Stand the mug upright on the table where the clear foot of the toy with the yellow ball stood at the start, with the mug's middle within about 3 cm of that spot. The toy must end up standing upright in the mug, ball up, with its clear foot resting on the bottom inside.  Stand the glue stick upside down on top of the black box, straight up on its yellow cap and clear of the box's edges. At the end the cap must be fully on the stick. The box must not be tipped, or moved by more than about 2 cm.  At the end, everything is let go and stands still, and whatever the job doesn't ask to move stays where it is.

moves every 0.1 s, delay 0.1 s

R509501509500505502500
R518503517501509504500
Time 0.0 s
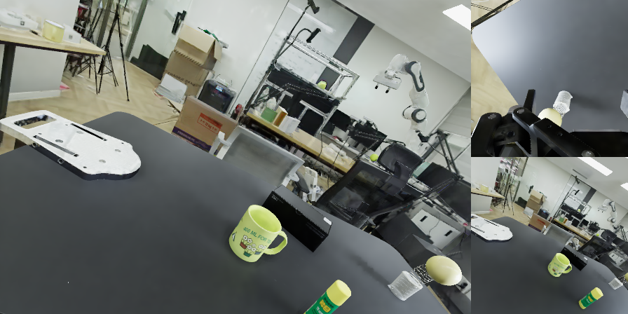C520 R637506316536593509417528548085e596411198

R528505528502514506500
R535506536502517507500
R536507539501518508500
R537509541501518508500
R537510543501519508500
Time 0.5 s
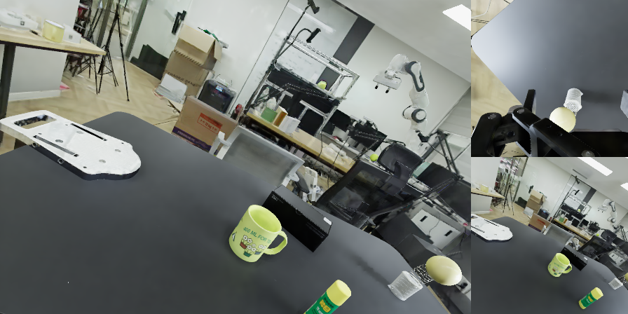C520 R646508323532595505424522561085e600408209

R536510542502519508500
R536511542502519508500
R537512542502519508500
R536512541501518508500
R536513541501519508500
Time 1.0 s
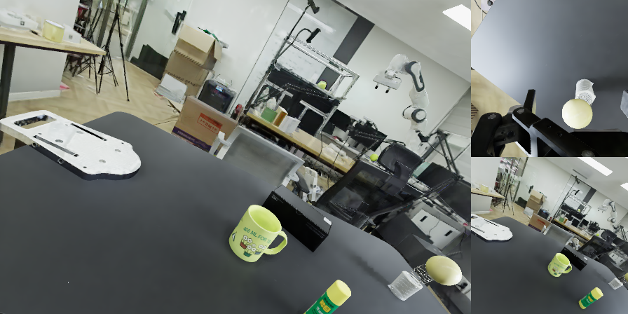C520 R658512336523597502438514577085e611406227

R535514540501519508500
R534514538501519508500
R533515537501519509500
R533515537500520509500
R532515536500520509500
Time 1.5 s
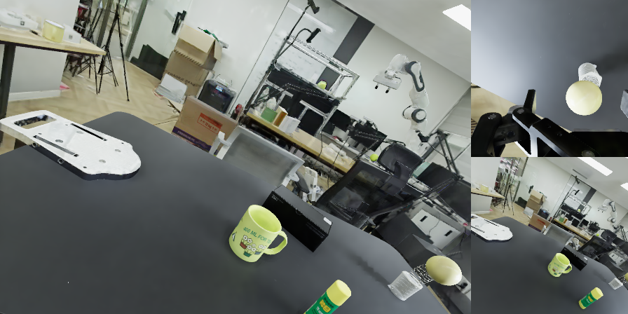C520 R672518349515599501457506590085e624410244

R532517537500520509500
R532518537501520510500
R531518536501519510500
R527522531500516509500
R521524526500513507500
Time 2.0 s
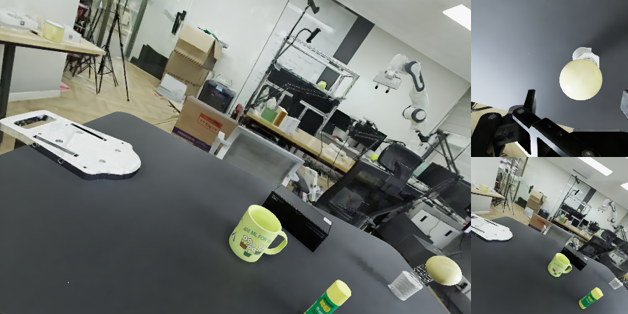C520 R683525360507600501475501597085e634416255

R515524520500511506500
R510521516499509505500
R508515514500507504500
R506511510500505503500
R503509507500504502500
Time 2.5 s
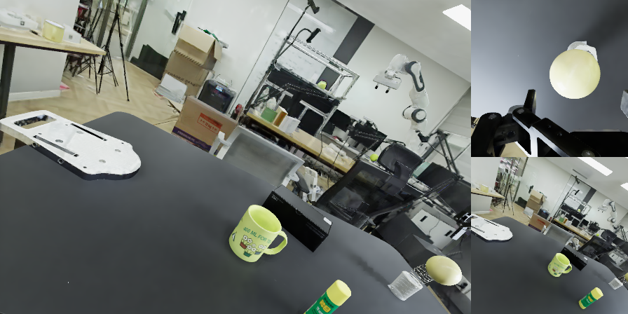C520 R688534365502600500485501599085e641423263

R502508505500503502500
R501507505501503502500
R502507505501503501500
R502508505501503501500
R502506504
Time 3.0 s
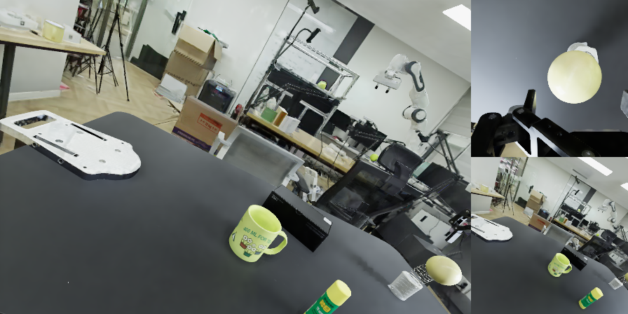C520 R688538366501600499486501599085e642425265

R502503504
R502501504
R502499504
R502498504
R502498504
R501499503
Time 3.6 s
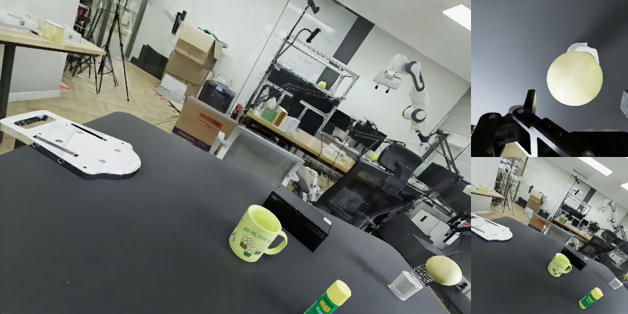C520 R688539366501600499487501599085e643425266

R501500503
hold
hold
hold
hold
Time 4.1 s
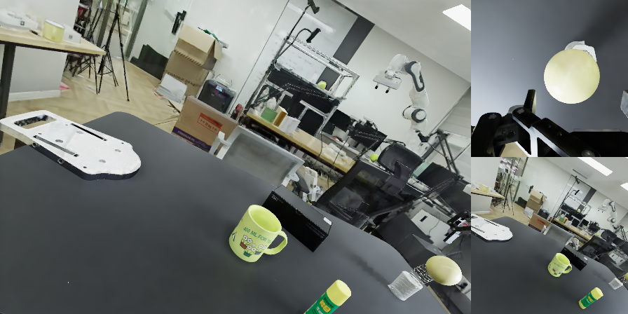C520 R688539367500600500488500599085e643426266

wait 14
R499510499500498500500
R499521499
R499530499500496500500
R500535500500496500500
R501532501501495499500
R503527501501495498500
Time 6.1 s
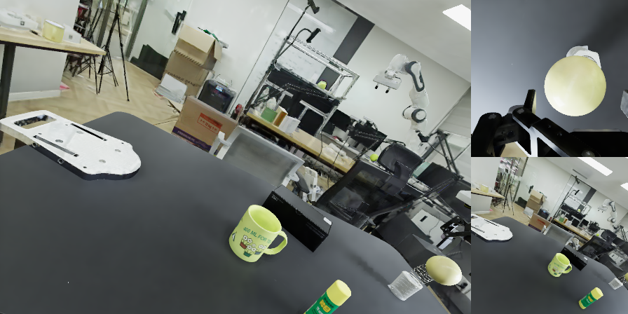C520 R688545367499600499487501599085e644428268

R503521501501495498500
R503517501501496498500
R503514500501496497500
R504513500501496497500
R504513500501496497500
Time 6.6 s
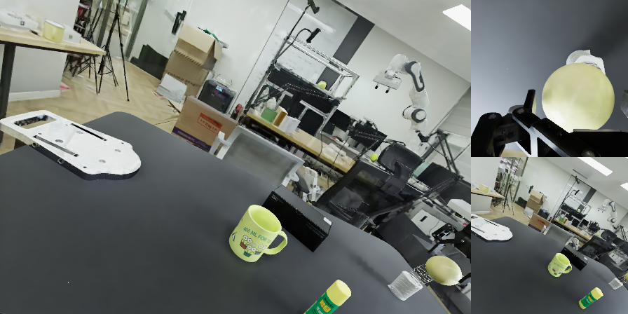C520 R687552367498600499486500599085e646431270

R504513499501496497500
R504512499500497497500
R504510499500497497500
R504507500501497497500
R504504500501497497500
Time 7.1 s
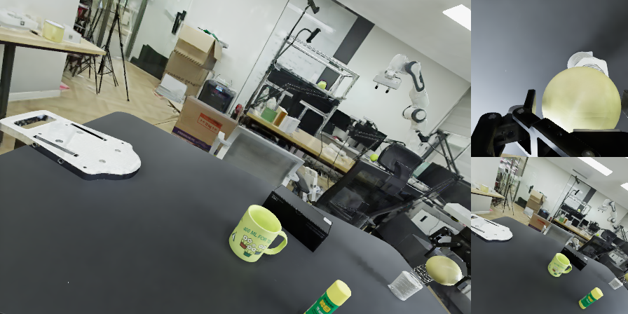C520 R687555367498600499486500599085e647432271

R504503500501497497500
R504503500501497497500
R504503500501497497500
R503503499500497498500
R501503498
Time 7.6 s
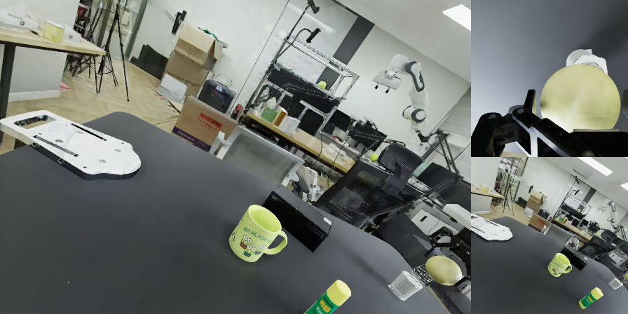C520 R688556367499600500484500599085e647432271

hold
hold
hold
hold
hold
R500499500500500500460
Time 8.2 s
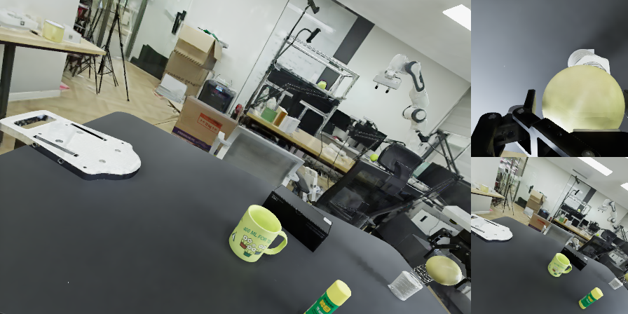C520 R688556367500600500482500598085e647432271

R500499500500500500460
R500499500500500500460
R500499500500500500460
R499501500500500500460
R500501500500500500460
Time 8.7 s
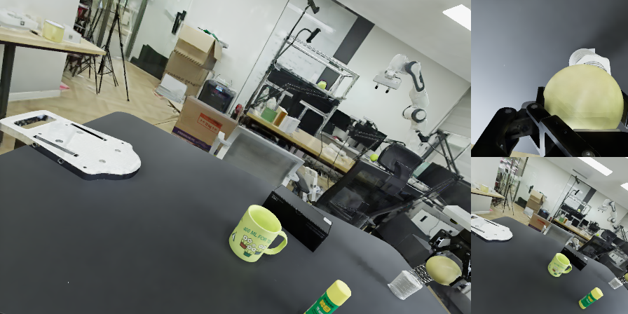C520 R688556367500600500482500598067e646432271

R500501500500500500460
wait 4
R500489500
R500477500
R495457499
R490438498
R476437496499497501490
R462444494499495501490
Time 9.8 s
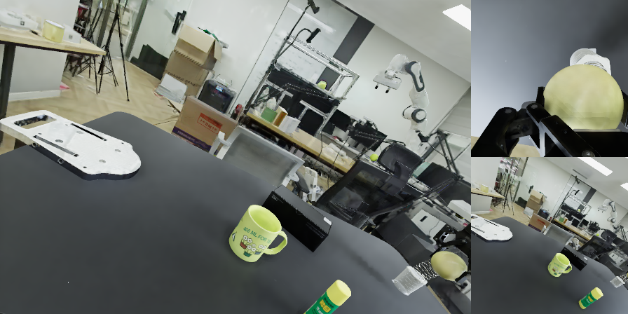C520 R688549367502600500482500598067e645430269

R451457492500494502490
R445470488499494502490
R443477485499494503490
R444479484499494503490
R444479484500495503490
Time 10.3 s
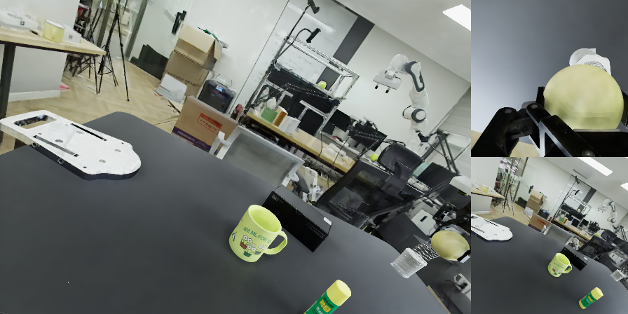C520 R673538367502600500473501596067e637422264

R445478485500495502490
R445478486500495502490
R446478486501495502490
R446479487501495502490
R446479487501495502490
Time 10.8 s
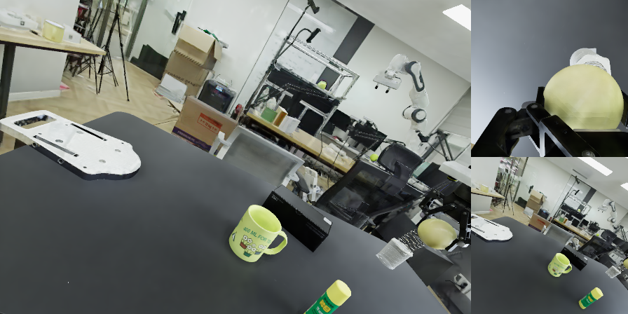C520 R655534364501600499464501593067e630417259

R446480487501496501490
R446480487501496501490
R447481488501496501490
R447481488501496501490
R447482488501496501490
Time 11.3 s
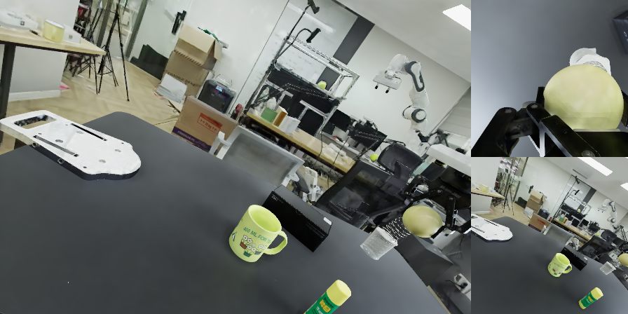C520 R636531362501600499455501589067e624414255

R448482488501497502490
R447482488501497502490
R448482488501497501490
R448483488500496501490
R448483487500496501490
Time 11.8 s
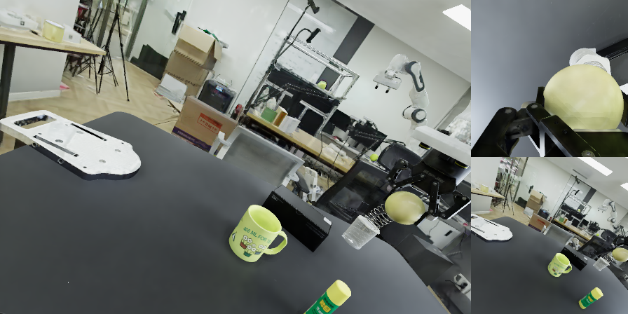C520 R618528360501600500447501585067e618411251

R448484487500496501490
R448484486500497501490
R449484486500497501490
R449484486499497501490
R449484486499497501490
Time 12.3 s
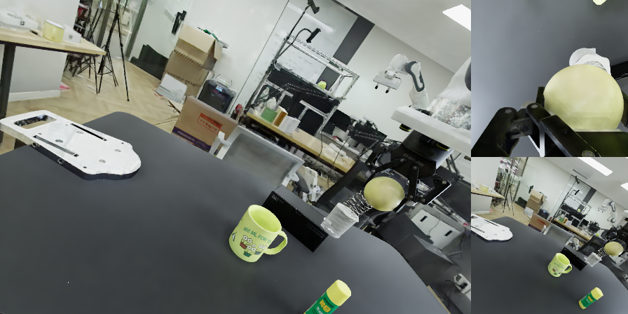C520 R599526357501600501439500579067e614411249

R449485487499497501490
R449485487499496501490
R449485488499496501490
R449485489499496501490
R449485490499496501490
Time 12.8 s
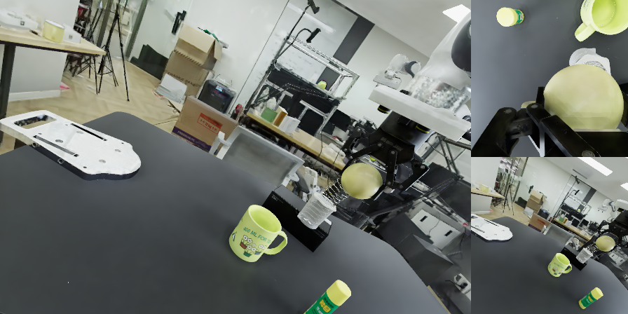C520 R581525354501600501432500574067e610410248

R451485492499497501490
R464487494
R469492496498499500490
R473496498498499500490
R474499499
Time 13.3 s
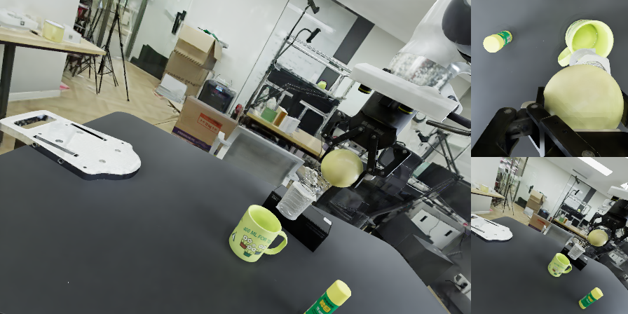C520 R565524350500600501427499569067e608410248

R475500500498499500490
R478499501
R485500503
R490501504
R494502504
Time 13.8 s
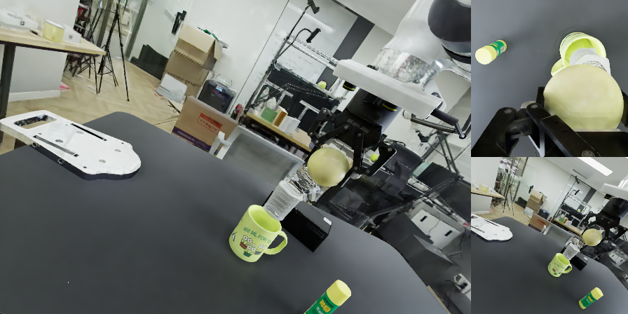C520 R559526349500600500425500567067e607411251

R494503505
R494503505
R494503506
R494500506
R494498505
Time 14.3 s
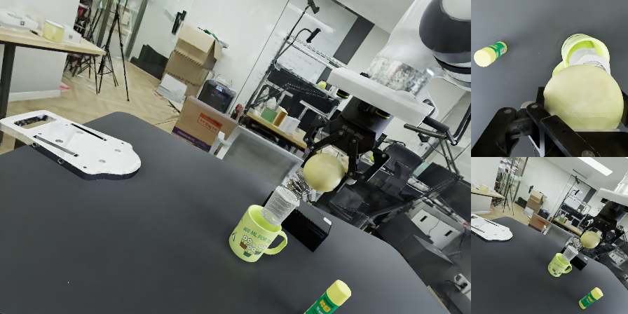C520 R559530349500600499425501567067e608412253

R494495505
R494494505
R494493505
R494493505
R495494504
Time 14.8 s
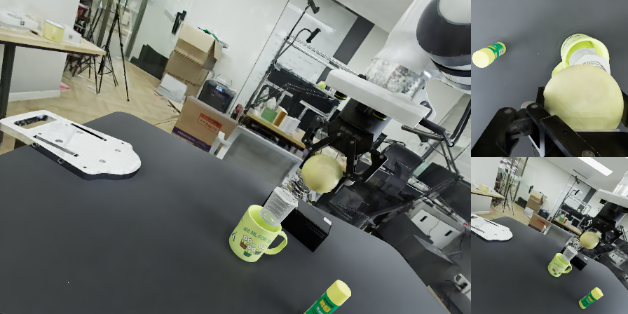C520 R559530349500600499426501567067e608413253

R496496503
R498498501
hold
hold
R502501499
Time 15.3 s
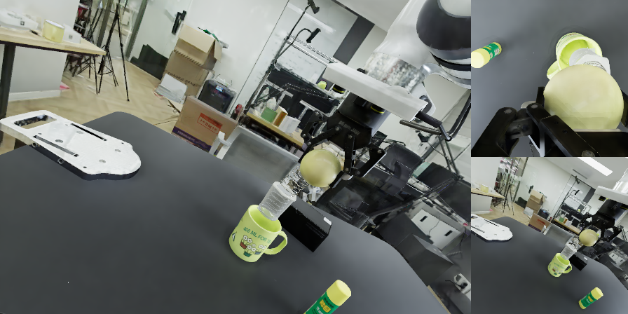C520 R557529351500600500427500568067e608413253

R502500498
R502500499
R502499499
hold
hold
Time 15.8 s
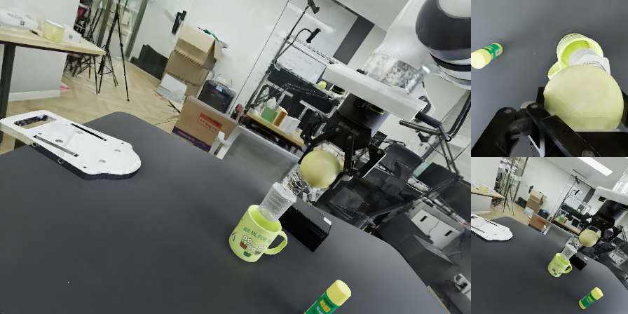C520 R558529350500600500427500568067e608413254

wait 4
R500510499500499500490
R500520499500498499490
R500533499
R499542499501498499490
R498545499
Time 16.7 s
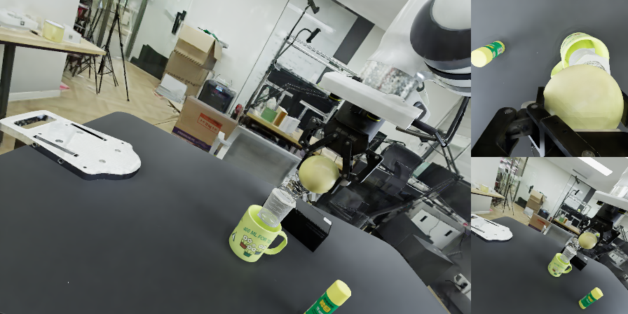C520 R559534350502600499425502567067e608414257

R497543499502498500490
R497532500
R498526501
R499522501
R499519501
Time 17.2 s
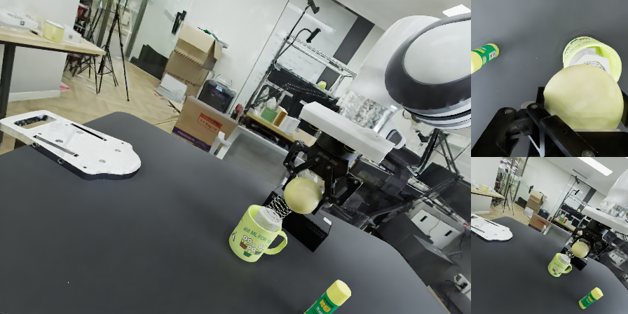C520 R559545350502600498424503565067e609418263

R499518500
R499516500
R499516500
R499512499
R499512499
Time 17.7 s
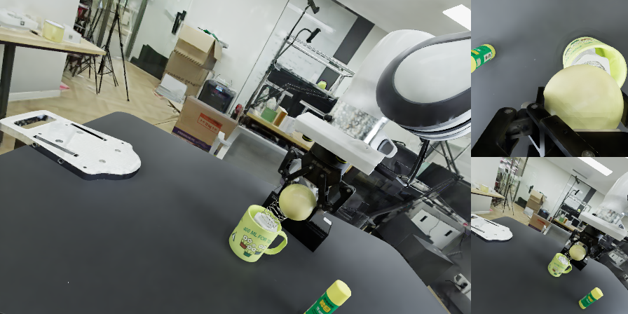C520 R559550350502600499424503565067e609419266

R499513499
R499513499
R499512499
R499509499
R499507499
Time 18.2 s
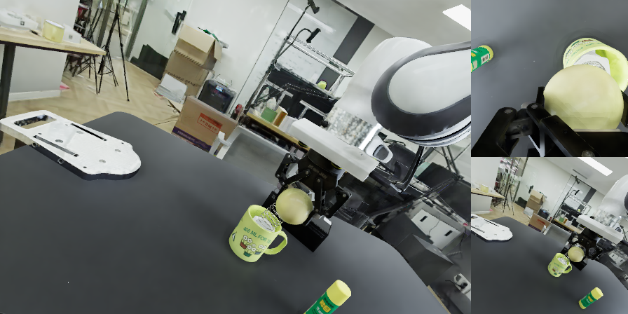C520 R559553350502600498424503565067e609420267

R499505500
R499504500
R500504499
R500502498
R502502497
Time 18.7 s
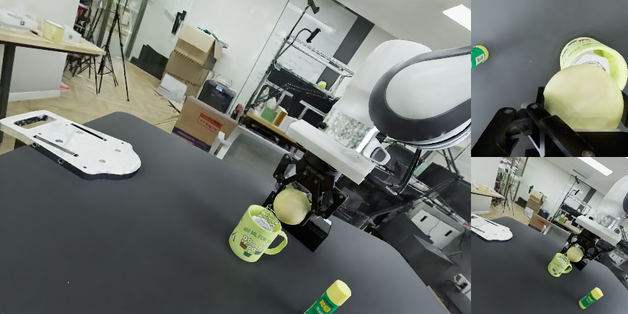C520 R558553351502600501424501565067e609421268

R503502496
R503502496
R503502496
R503502496
R502502496
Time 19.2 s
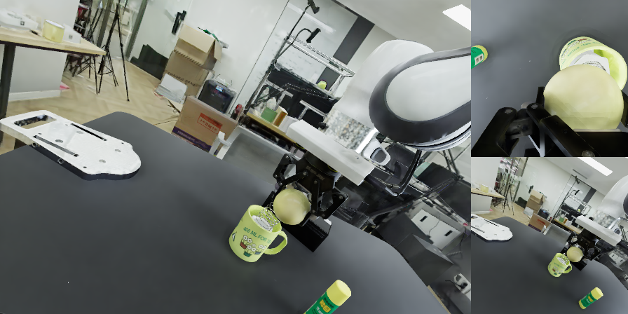C520 R558553350502600501424501565067e608420267

R502502497
R501502497
R501502498
R501502498
R501502498
R501502498499499500519
R501502498499499500519
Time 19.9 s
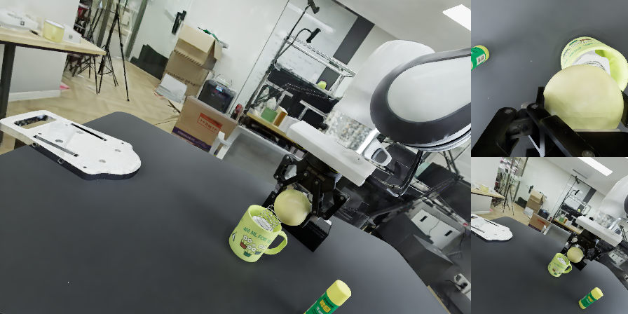C520 R558554350502600501424501565067e608420267

R501502498499499500519
R500501500500499500513
R498498503
R498497504
R498497504
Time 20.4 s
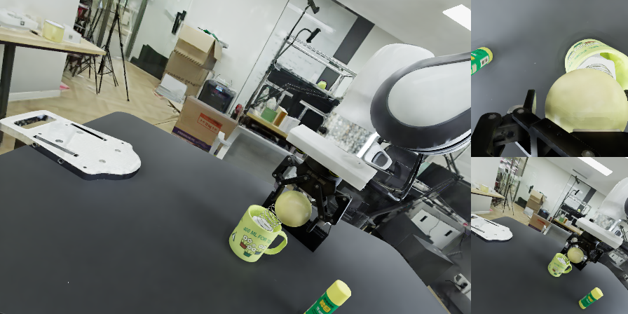C520 R559555349502600500424502565085e608420267

R498497504
R499497503
R499498502
hold
hold
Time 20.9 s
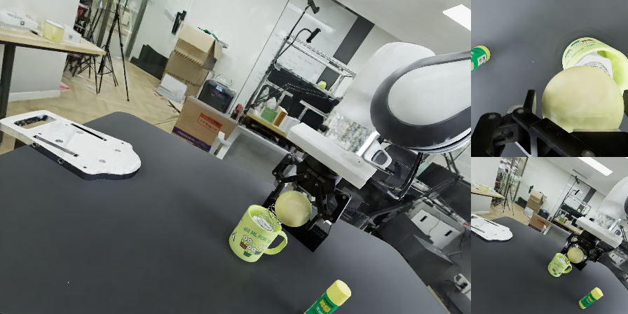C520 R559554350502600501424501565085e608420267

R499488500
R499476500
R499456499
R499440496499501499500
R497438498501506495490
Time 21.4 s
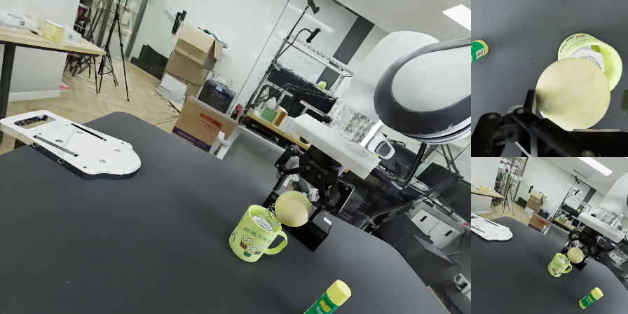C520 R558546352502600503423500564085e607418264

R495442500504509491490
R491458504507513487479
R487471509509516484488
R485488515510517482477
R485499521511518482487
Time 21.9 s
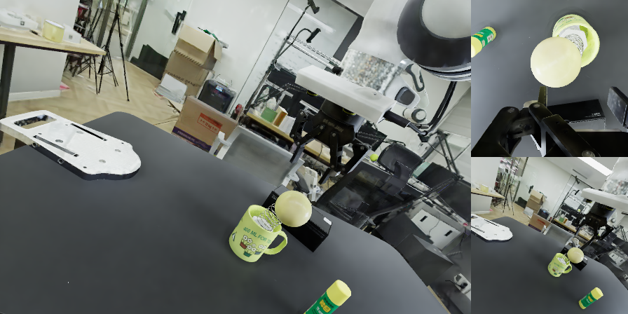C520 R554528355519597512432504573062e603416258

R485513525511519482476
R485523527511519483485
R486531526511519483477
R486535525511519483484
R487537522511519482485
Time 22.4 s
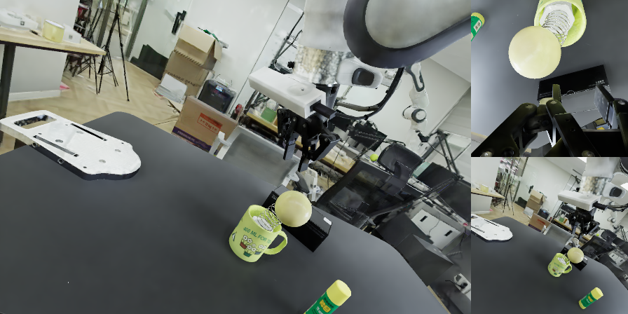C520 R550531361542588521447505584035e595422266

R488538521511519482490
R491541518511518482495
R495544516512517483500
R503544510508513488500
R509540505505509493500
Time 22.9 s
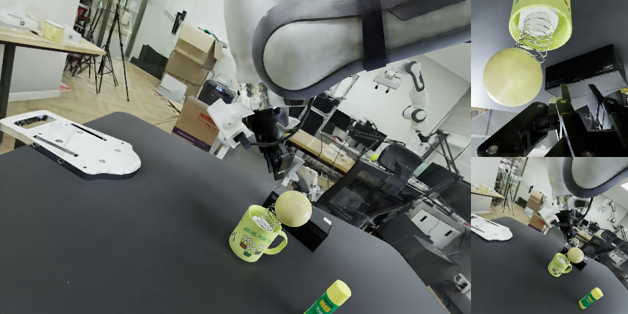C520 R547543366564573523465502594021e581437276

R513533502502506496500
R514524501501504498500
R511518500501503499500
R506517499
R503518498
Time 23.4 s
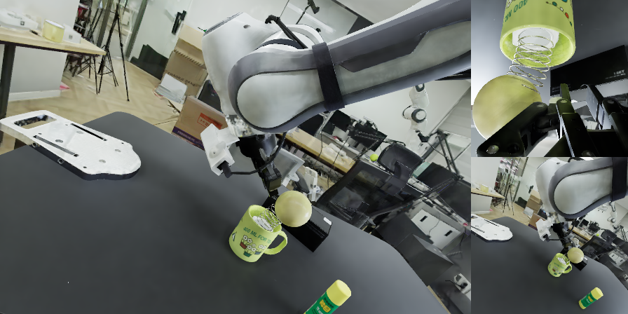C520 R551552367569569521470501595021e578445280

R502519498
R501520499
R501521499
R501520499
R501517500
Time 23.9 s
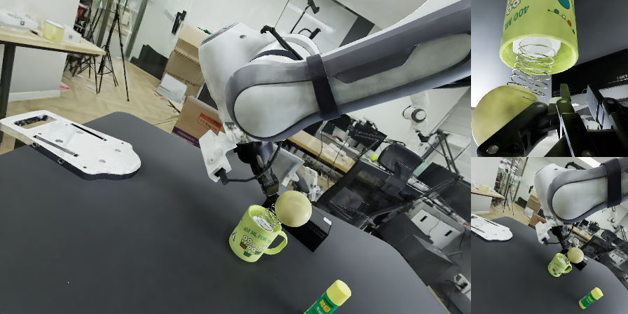C520 R551556366569569521470501596021e577446281

R500514500
R500511500
R499510500
R499509500
R499509500
R500509500
